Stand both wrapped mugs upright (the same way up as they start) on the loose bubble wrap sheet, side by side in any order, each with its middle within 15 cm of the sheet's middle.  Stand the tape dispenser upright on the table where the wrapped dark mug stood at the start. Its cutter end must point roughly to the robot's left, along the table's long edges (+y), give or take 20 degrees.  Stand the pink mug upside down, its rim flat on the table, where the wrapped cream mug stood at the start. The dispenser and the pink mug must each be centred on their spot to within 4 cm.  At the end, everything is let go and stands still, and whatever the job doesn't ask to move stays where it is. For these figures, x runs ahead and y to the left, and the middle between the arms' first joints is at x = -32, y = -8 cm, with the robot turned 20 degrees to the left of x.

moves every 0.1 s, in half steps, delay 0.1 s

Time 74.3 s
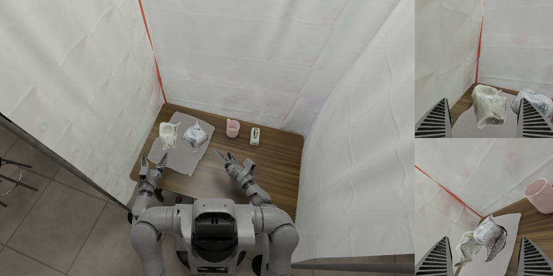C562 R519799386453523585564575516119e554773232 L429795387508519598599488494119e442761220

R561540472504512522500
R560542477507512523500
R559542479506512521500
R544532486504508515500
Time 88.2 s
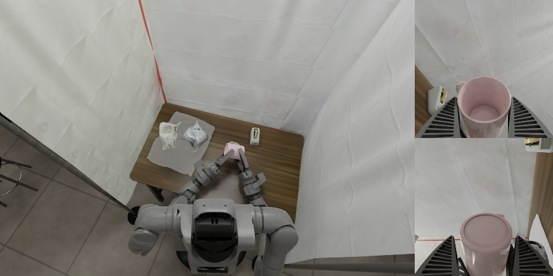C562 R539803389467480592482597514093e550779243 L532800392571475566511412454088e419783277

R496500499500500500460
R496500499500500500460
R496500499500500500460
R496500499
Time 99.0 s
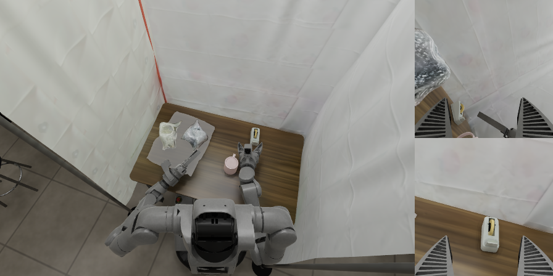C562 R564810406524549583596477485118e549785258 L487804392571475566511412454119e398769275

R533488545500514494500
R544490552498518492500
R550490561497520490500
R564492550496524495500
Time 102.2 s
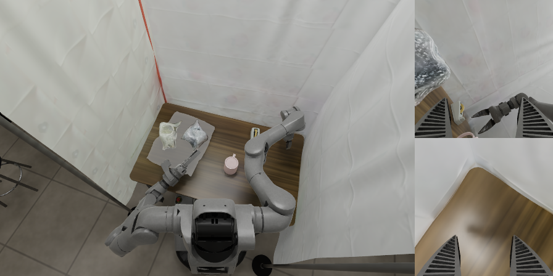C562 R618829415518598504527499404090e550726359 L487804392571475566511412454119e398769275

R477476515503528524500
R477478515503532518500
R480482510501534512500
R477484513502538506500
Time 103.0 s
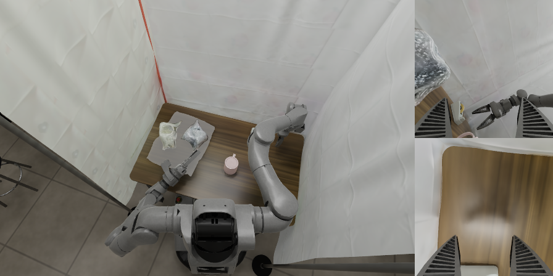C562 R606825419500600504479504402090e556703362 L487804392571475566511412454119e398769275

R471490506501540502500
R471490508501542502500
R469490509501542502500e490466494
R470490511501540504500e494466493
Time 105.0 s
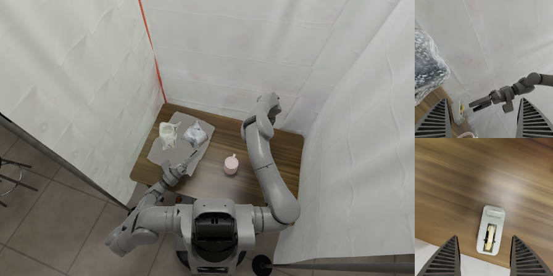C562 R578820429500599510400500496090e554686359 L487804392571475566511412454119e398769275

R495490505501514502500
R495492504501514502500
R485498500501514502500
R487500499501514502500e529492498
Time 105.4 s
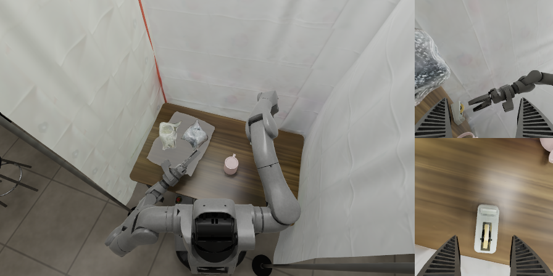C562 R577819430499599511400499506090e559685359 L487804392571475566511412454119e398769275

R489500499498512501500e535494498
R499492504501512502500
R497496503501506502500
R495500497
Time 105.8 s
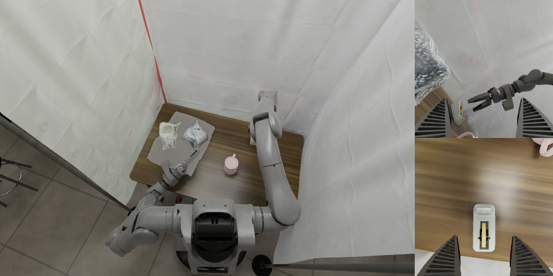C562 R575819431500599511401498514090e562684359 L487804392571475566511412454119e398769275

R497500497
R497500497
R497500497
R497502497
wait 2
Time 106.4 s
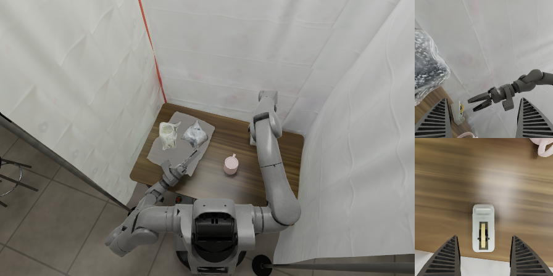C562 R575819431500599511401498514090e563684359 L487804392571475566511412454119e398769275

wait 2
R502518506
R505536511
R507554509
R507556504
R507552502
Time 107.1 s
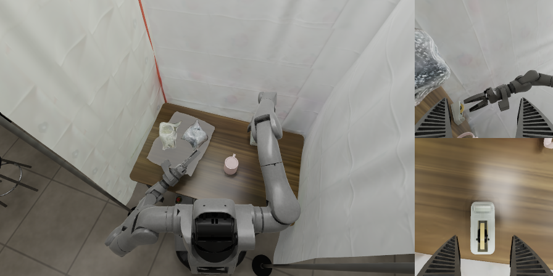C562 R575825433499599511401498514090e565690360 L487804392571475566511412454119e398769275

R505542503499498498500e524538506
R505534503e522532504
R510524506
R509520504
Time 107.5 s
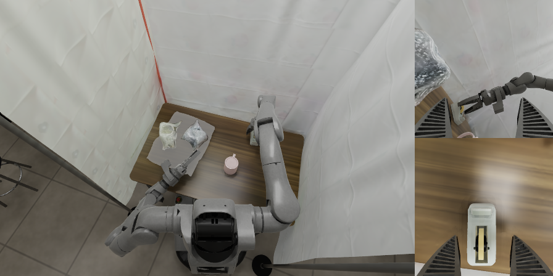C562 R575833434499599511401498513090e568697361 L487804392571475566511412454119e398769275

R507518502
R504516501
R504516499
R502516501
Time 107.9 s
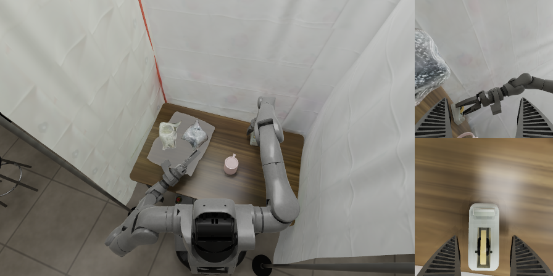C562 R576835434500599511401498513090e569700362 L487804392571475566511412454119e398769275

R503516503
R503510503500502500460
R502506501500502500460
R501504498500500500460
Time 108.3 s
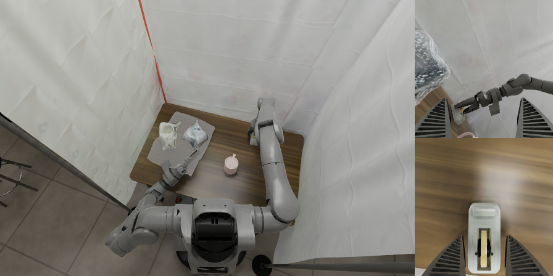C562 R576837435500599511401499513064e570702362 L487804392571475566511412454119e398769275

R499504498501500502460
R499504498500500500460
R499504498498500501460
R499504498
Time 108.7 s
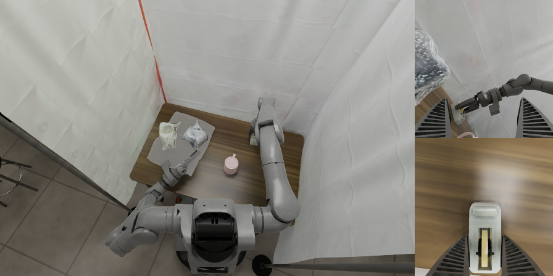C562 R576837435500599511401498513056e570702362 L487804392571475566511412454119e398769275

R499504496
R499504496
R499504498
R499504498
R499504498
R499504498
R499504498
R499496488500504500490
R498490480500508500490
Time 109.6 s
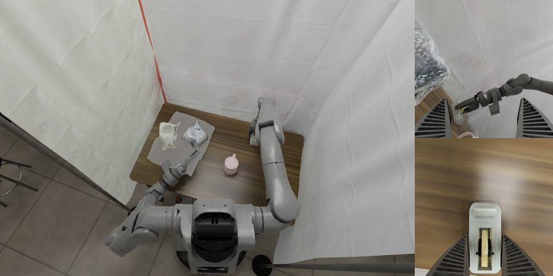C562 R576837434500599511401498513056e570701362 L487804392571475566511412454119e398769275

R502472464500518500490
R508456460502526499490
R527450470502534499490
R543454475502538499490
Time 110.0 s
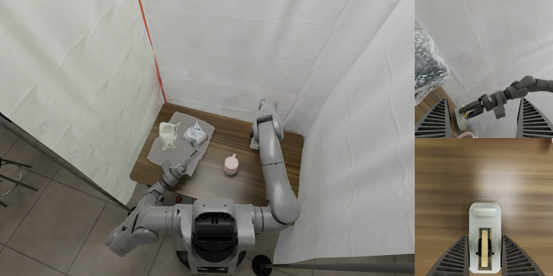C562 R577833426501600509404498528056e567691360 L487804392571475566511412454119e398769275

R564466484502540499490
R581472494501542498490
R554484501501526498490
R551486498501524498490
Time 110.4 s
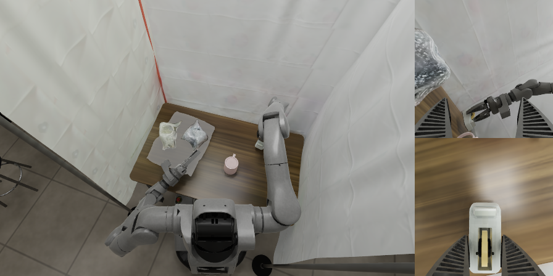C562 R588828423503600509414498552056e571684358 L487804392571475566511412454119e398769275

R563484497502534499490
R557486496501526498490
R557486496501526498490
R568482497502534499490
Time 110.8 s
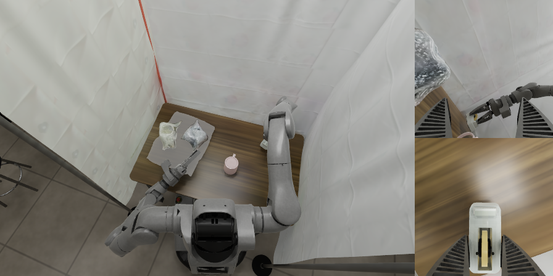C562 R596826422505600508425498566056e575683357 L487804392571475566511412454119e398769275

R560486498501524498490
R556486501501526498490
R566484500502534499490
R558486500501524498490
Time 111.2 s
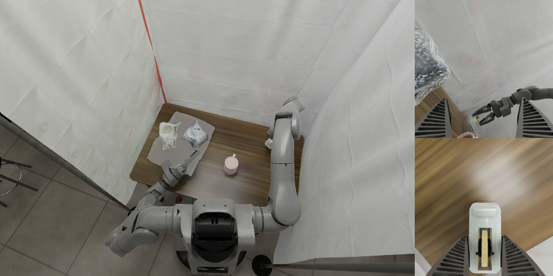C562 R606824421506600507439498579056e581683356 L487804392571475566511412454119e398769275

R553492495501526498490
R556492492502536499490
R562498485501542498490
R553504483501542498490e512502497
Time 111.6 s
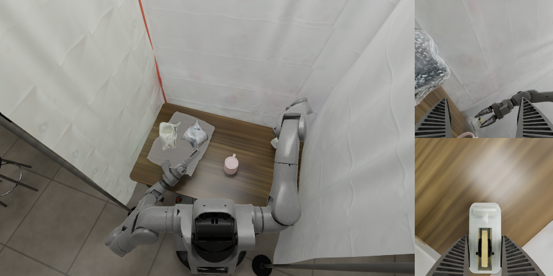C562 R616823419508600506458498591056e586683354 L487804392571475566511412454119e398769275

R539512475499542498490
R534520467497542497490
R528524467498542499490
R525524470500540500490
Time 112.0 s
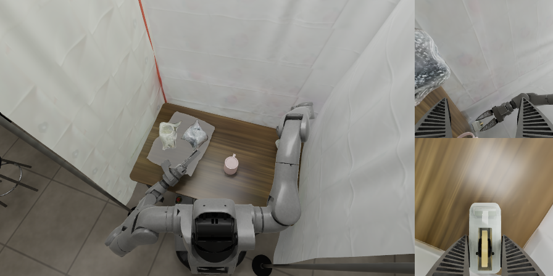C562 R623825415510599504486498599056e588684354 L487804392571475566511412454119e398769275

R525522470499538498490
R521520471498534499490
R516518477498526499490
R512510484499514498490
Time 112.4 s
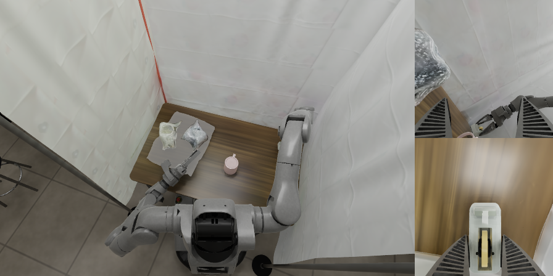C562 R627828410510599501510498599056e590685353 L487804392571475566511412454119e398769275

R509508489500512500490
R510508491500514500490
R512508490500514500490
R509510489499514498490
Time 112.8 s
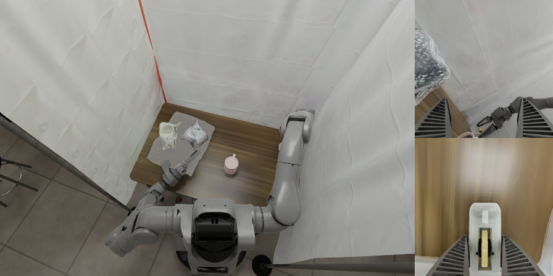C562 R629830408510599500519498598056e591686353 L487804392571475566511412454119e398769275

R507508490498512499490
R507508488498510501490
R508508492500510500490
R507506494500506500490
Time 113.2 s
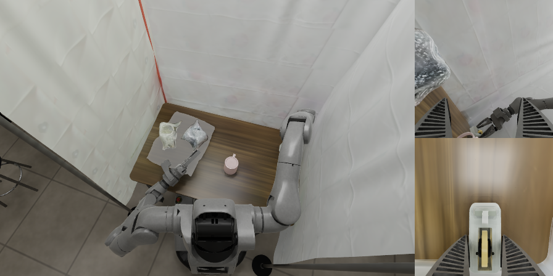C562 R630831407510599499526498597056e591687353 L487804392571475566511412454119e398769275

R503504495
R503502497
hold
Re491502505
Re491500505
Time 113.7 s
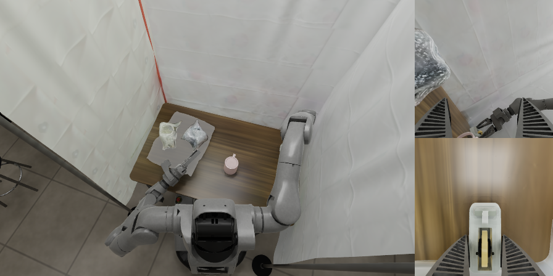C562 R630832407510600499527498596056e592687353 L487804392571475566511412454119e398769275

R503500497
hold
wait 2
R505508496
R505514496
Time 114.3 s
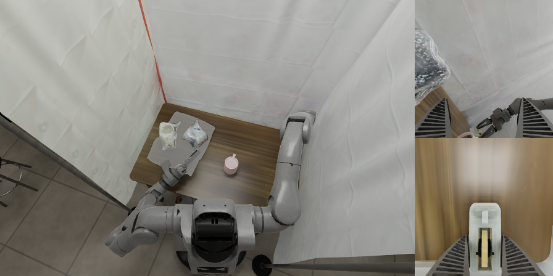C562 R630832406510599499527499596056e591688354 L487804392571475566511412454119e398769275

R506516500
R505514503
R505514503
R503512503
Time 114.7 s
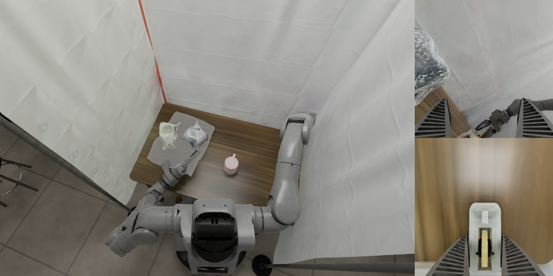C562 R632835405510599498527499596056e592690354 L487804392571475566511412454119e398769275

R503512503
R501510504
R499506504502500499535
R497502505502500499535
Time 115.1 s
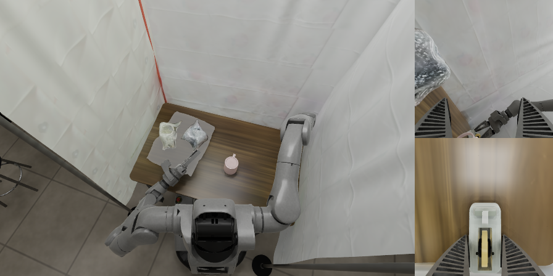C562 R632837405511599498527499596057e592692354 L487804392571475566511412454119e398769275

R497500505500500500532
R499500504500500500507
hold
hold
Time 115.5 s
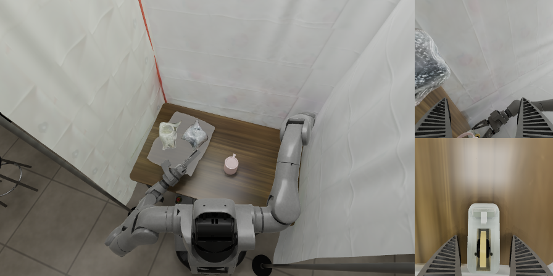C562 R632837406511599498527499596089e592691354 L487804392571475566511412454119e398769275

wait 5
R490478503
R483458507
R469420515
R462396519
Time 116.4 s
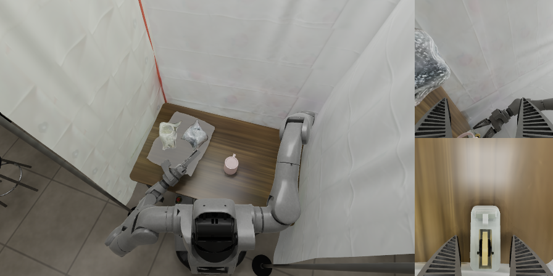C562 R630832405510599498528499596089e590688354 L487804392571475566511412454119e398769275

R469404521
R478424519
R488460510
R497482505
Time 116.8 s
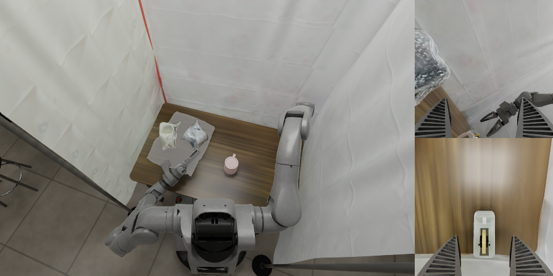C562 R624817408511599498527499596089e586677352 L487804392571475566511412454119e398769275

R500494500
R500496500
R500496500
R500496500
R501496502
hold
